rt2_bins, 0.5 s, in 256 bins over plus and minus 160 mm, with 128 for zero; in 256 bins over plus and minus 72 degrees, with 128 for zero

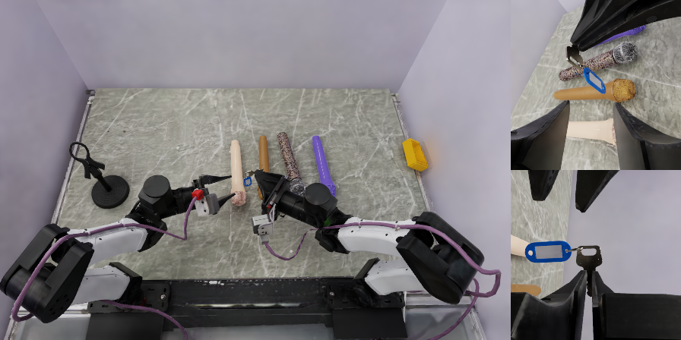R 262 -25 189, 49 87 -10, 11 6 99, 7. L 245 50 169, 33 -94 -5, -81 -25 -53, 43. Camera -181 9 964, 51 -3 -86, -2 -100 3

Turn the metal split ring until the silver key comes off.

0 128 128 127 128 128 127 255 128 128 128 127 128 128 132
